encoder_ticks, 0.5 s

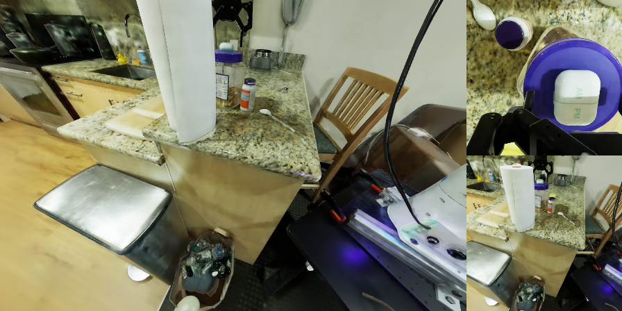R joints 12 31 21 -64 -10 94 57, 634 312 186, 0 0 -100, 45 89 0, 88. Camera 96 574 240, 64 -38 -66, -46 -88 6
2181,2403,2289,1316,1931,3117,2701,88

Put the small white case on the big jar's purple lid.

2204,2423,2289,1474,1928,2981,2699,87
